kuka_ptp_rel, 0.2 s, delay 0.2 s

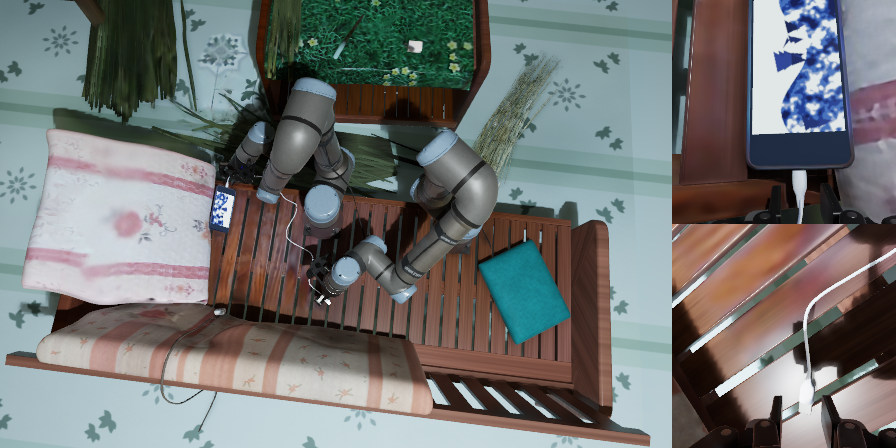R joints 50 -98 -127 -30 87 85, -282 195 72, -14 20 -97, 80 -56 -23, 30. L joints -12 -100 -154 11 114 -100, 98 608 39, -32 49 -81, 1 86 51, 30. Camera -464 137 1750, 25 3 -97, 12 -99 0

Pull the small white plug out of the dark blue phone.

R: GRIP(30.2)
L: PTP_REL {A1 0.17, A2 -0.48, A3 -0.03, A4 0.58, A5 -0.12, A6 0.14}
L: GRIP(24.7)
